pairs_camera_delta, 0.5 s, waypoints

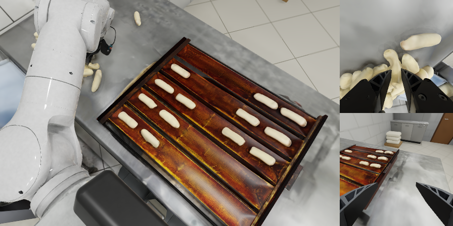R 402 352 442, 27 -47 84, 94 30 -14, 89. L -367 -228 892, -45 46 77, -16 81 -57, 27. Camera 787, 0 -39 -92

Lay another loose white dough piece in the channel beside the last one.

L: position x=+89 y=+36 z=-141 rotation rx=-10.1 ry=+22.7 rz=+4.0 grip=-3
